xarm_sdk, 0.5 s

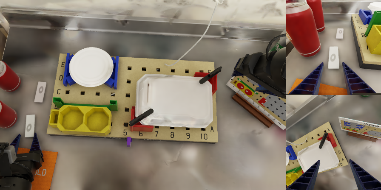R 426 -254 241, 32 11 -94, -39 -89 -24, 71. L 296 346 18, 92 12 -37, 13 -99 0, 47. Camera 149 13 857, 34 -2 -94, 5 -100 3
right.set_servo_cartesian([425.6, -253.5, 241.2, -165.8, -14.2, -26.9])
right.set_gripper_position(580)
left.set_servo_cartesian([296.2, 345.9, 17.8, -179.4, -68.1, 6.9])
left.set_gripper_position(384)

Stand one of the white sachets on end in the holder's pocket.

right.set_servo_cartesian([425.6, -253.7, 241.2, -165.9, -14.1, -26.9])
right.set_gripper_position(579)
left.set_servo_cartesian([301.5, 345.2, 8.6, -179.4, -68.0, 6.3])
left.set_gripper_position(341)
